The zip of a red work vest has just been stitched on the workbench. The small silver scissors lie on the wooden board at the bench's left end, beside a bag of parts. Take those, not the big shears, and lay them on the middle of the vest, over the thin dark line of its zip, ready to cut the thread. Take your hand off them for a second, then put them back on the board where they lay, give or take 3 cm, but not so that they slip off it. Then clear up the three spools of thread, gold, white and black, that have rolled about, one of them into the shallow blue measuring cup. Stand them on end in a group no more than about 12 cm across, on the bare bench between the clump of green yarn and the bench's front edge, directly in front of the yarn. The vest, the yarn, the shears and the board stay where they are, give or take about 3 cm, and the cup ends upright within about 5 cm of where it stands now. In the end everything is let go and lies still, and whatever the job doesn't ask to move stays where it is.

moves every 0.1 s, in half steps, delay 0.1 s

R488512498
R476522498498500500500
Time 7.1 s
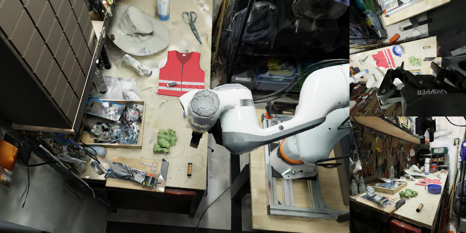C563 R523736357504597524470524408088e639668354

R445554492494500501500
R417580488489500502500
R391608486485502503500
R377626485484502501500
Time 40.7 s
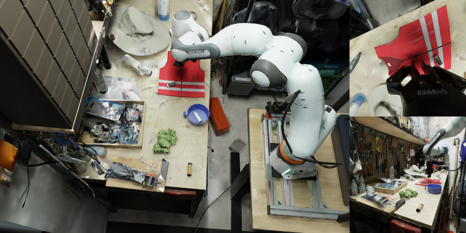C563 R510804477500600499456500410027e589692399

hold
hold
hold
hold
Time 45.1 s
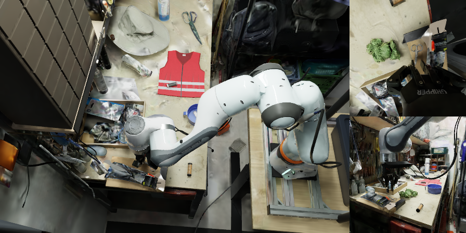C563 R468802351500600500455500411027e577688364

hold
R504498499
R504498499
R504500499
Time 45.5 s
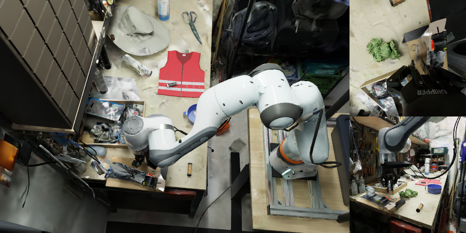C563 R468802351501600500455501411027e577688364

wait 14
R500498500500502502500
R500500500
R498508500500504502495
R494514499499506504495
R492520499501508504500
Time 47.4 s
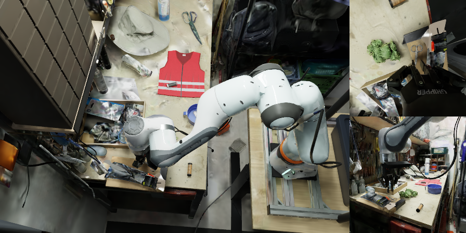C563 R469802351501600500454501411023e577688363

R492522499501508504500
R492522499501506504500
R490522498501506504500
R488524498501506504500
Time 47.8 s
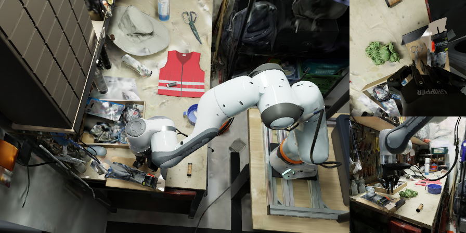C563 R469804351499600501451500413022e577688363

R488522500
R488522500
R488524500
R486526501
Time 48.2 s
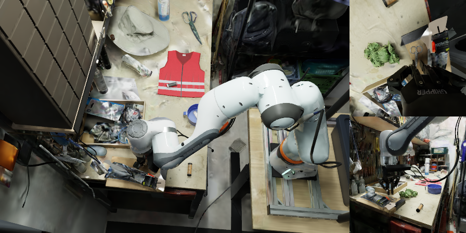C563 R469806350499600501449500414022e577688363

R486528501
R486530499
R486530499
R486530499
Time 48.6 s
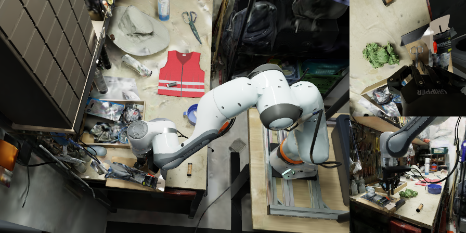C563 R469808351499600501449500414022e576689363

R486528499
R486528499
R486528499
R486530501
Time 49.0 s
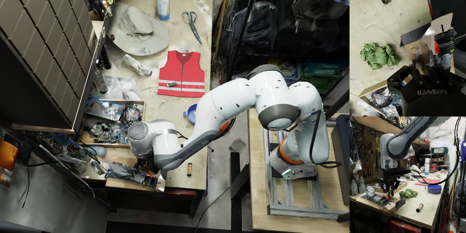C563 R469810350499600501449500414022e576690363

R486530501
R486530501
R486530499
R500500500
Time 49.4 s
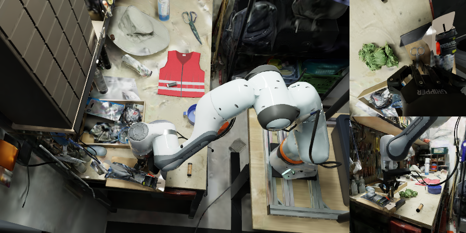C563 R469811351499600501449500414022e575690363

hold
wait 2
R498504500
R498508500
R498506500500500500478
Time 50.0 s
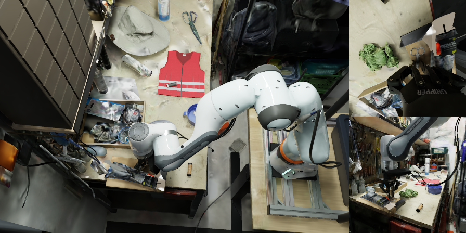C563 R470811350498600501449500414022e575690363

R498506500500500500478
R498506502500500500482
R498506502500500498491
R498506502500500500492
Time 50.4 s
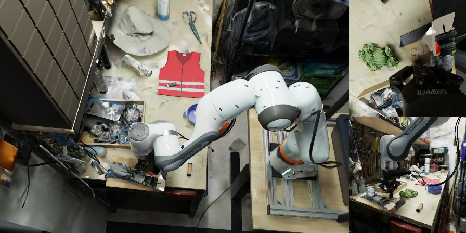C563 R470811350498600501449500414008e576690363

R498506502500500500492
R498506502
R498506502
R498506502
R498506502
R498506502
R498506502
R498506502
R498506502
R498506502
R498506502
R498506502
R498506502
R498504502
R498502502
R498498502
R496492501
R496484501
R496474501
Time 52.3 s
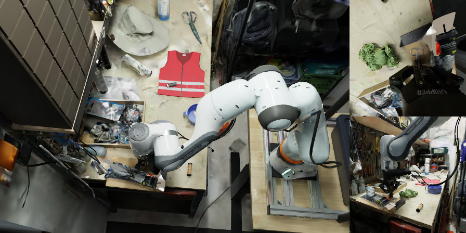C563 R470811351498600502449500414008e576690363

R496464499
R494452497
R497444495
R499438494
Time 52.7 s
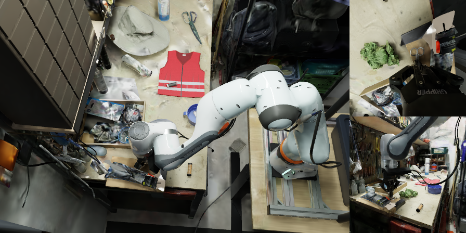C563 R469808351497600502449500414008e577689363

R501440492
R501444492
R502454490
R502462488497498495492
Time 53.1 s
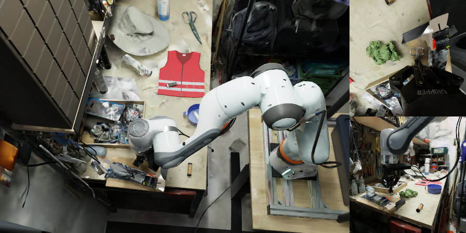C563 R468803352496600503449501414008e578687363

R503472486495498495492
R503478486495498495492
R503480486495498495492
R501480486497498495492
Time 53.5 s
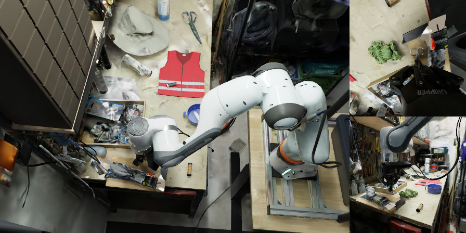C563 R469801352497600503448501414008e579686363

R501480486
R498482487
R500488492
R500496498
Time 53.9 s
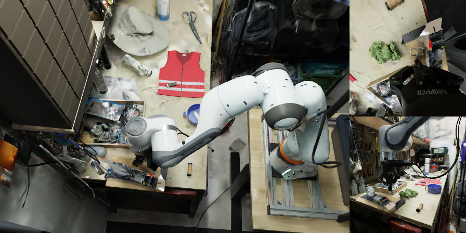C563 R469799351498600502449501414008e579686362

hold
hold
hold
hold
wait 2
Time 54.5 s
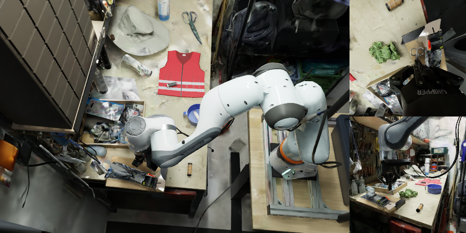C563 R469798350499600502449501414008e579686362

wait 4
R503502505
R504500511
R510500524
R513498537
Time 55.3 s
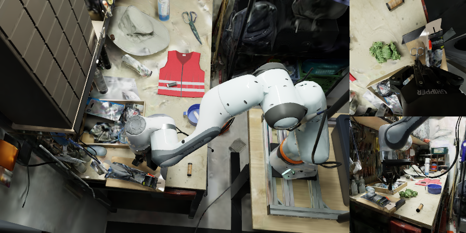C563 R469799352499600502449501414008e579686363

R520494555
R528490570
R534488582
R538486591
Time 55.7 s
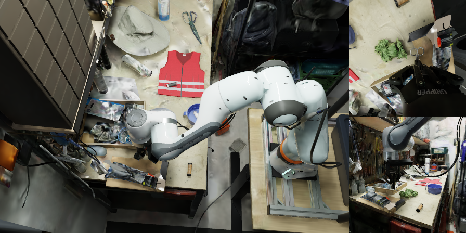C563 R471799359500600501449501414008e580686365

R533488573
R531490573
R531492575
R530492571
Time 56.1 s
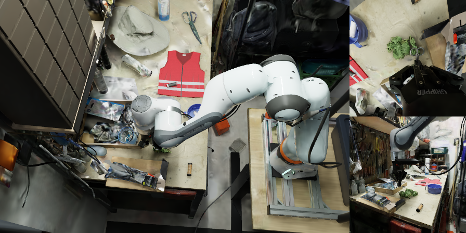C563 R475798373501600501449502414008e584683369

R532494579
R531492583
R530492579
R532492581
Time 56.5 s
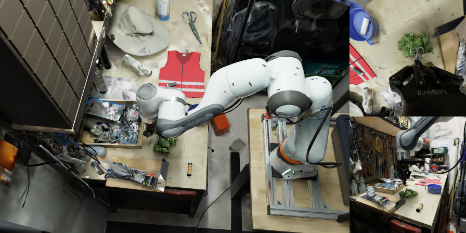C563 R479798384501600501449502414008e586682371

R531494583
R530494577
R530494581
R529494583
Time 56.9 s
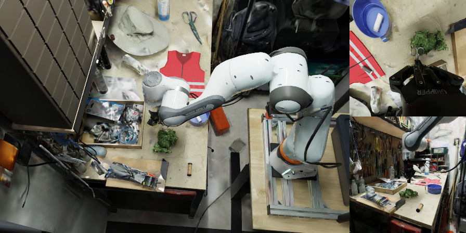C563 R484798398501600501449501414008e589681374

R528496578
R528496580
R529498583
R526498578
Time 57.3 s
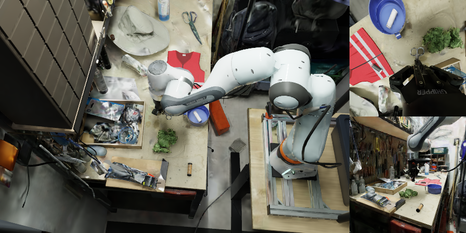C563 R488798409501600501449501414008e590681377

R528498580
R527500584
R524502580
R523504582
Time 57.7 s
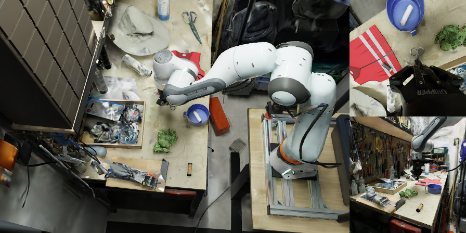C563 R493799422501600501449501414008e591681379

R521506585
R517508581
R514510586
R511510592
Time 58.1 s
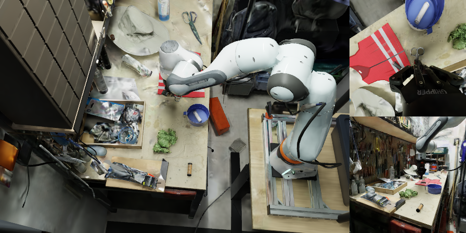C563 R498799434501600501449501414008e592681382

R506510587
R505512593
R507514595
R504514588
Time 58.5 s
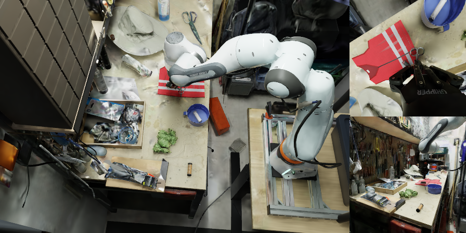C563 R503800446500600501449501414008e592682386

R505516591
R505518594
R503516584
R504520588
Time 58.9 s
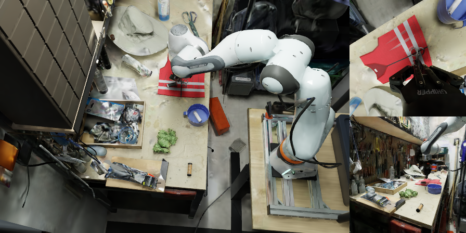C563 R507802459500600501449500414008e591685391

R504524586
R499520569
R498524563
R496524556
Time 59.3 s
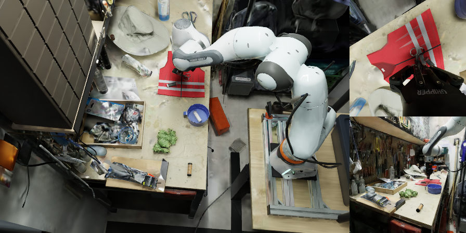C563 R509805468499600501449500414008e590688395

R495522550
R494524546
R493524539
R489522535
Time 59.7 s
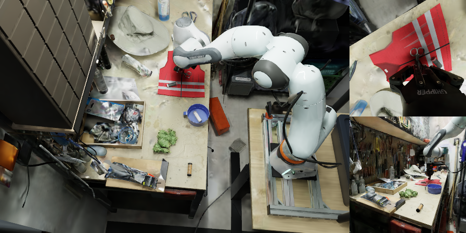C563 R511808473500600500449500414008e589691398

R489516528
R487516526
R487516524
R487516524
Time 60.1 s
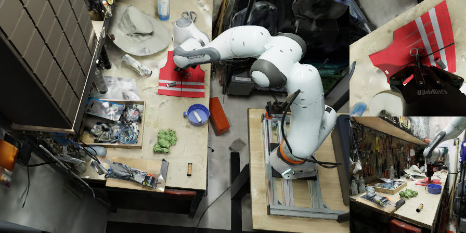C563 R511811474500600500449500414008e588692400

R488516522
R486514522
R486512520
R486508520
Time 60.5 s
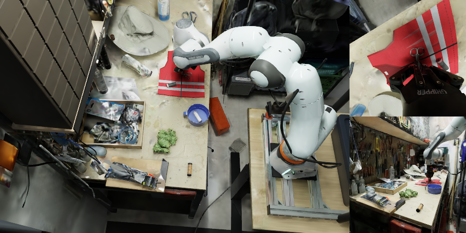C563 R511813475500600500449500414008e588693400

R486506520
R486504520
R486502520
R491504517
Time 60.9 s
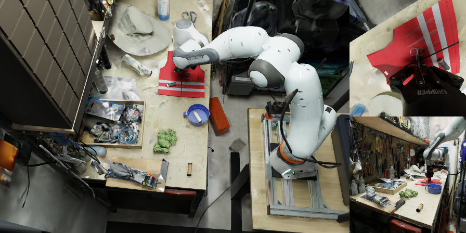C563 R511813476499600500449500414008e587694401

R494504511
R495502505
hold
hold
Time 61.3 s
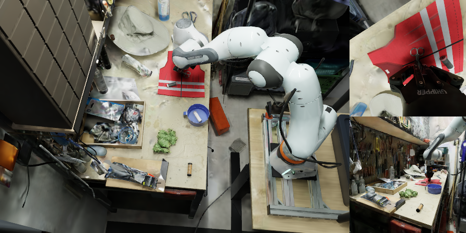C563 R510814478499600501449500414008e587695401

R499498496
hold
hold
R504500499
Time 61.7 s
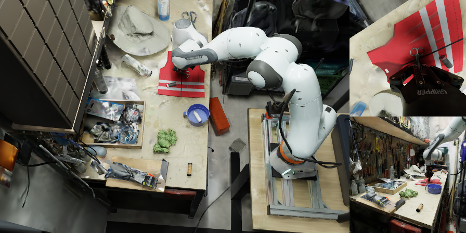C563 R509814477499600502449501414008e586695401

R504500499
hold
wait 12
R500496498500500502520
R500496498500500502520
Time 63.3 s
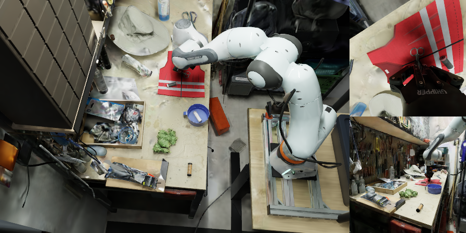C563 R510814477499600501449501414008e586695401

R500496500500500502519
R500496500500500500509
hold
hold
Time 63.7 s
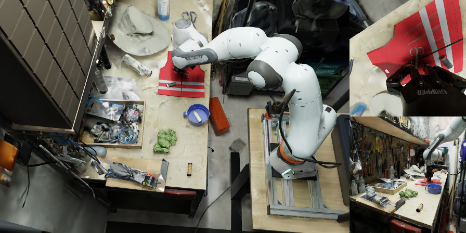C563 R510814477499600501449500414028e586695401

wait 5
R502492500
R502482500
R502462500
R502444498
R503444496
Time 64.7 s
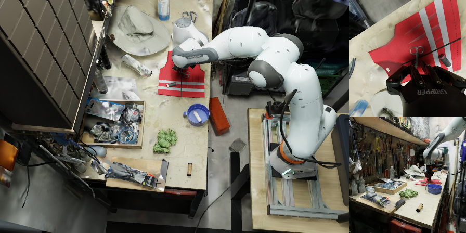C563 R509811478498600502449501414028e587694401

R505450497
R505468497
R504486499
hold
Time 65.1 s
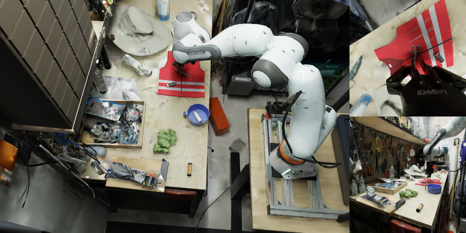C563 R509804477497600502449500414028e589691399

R502504498
R502504500
hold
hold
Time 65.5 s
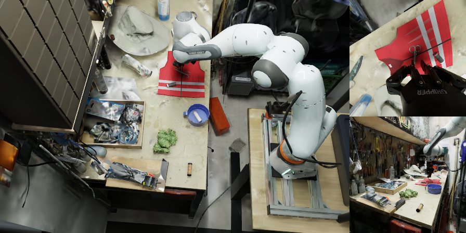C563 R510804477498600502449500414028e589691399

hold
R499500504
R497500506
R497500506
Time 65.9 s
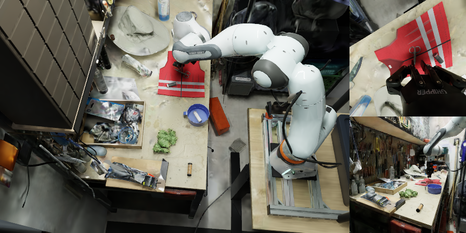C563 R510804476498600501449500414028e589691399

R497500506
R497500506
R497502504
R497502504
R498504502
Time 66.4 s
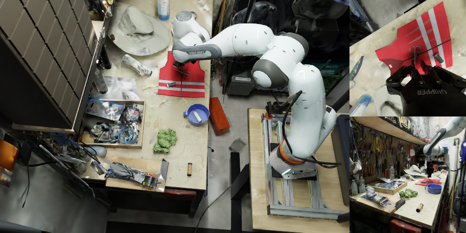C563 R510803477499600501449500414028e589691399

hold
hold
hold
hold
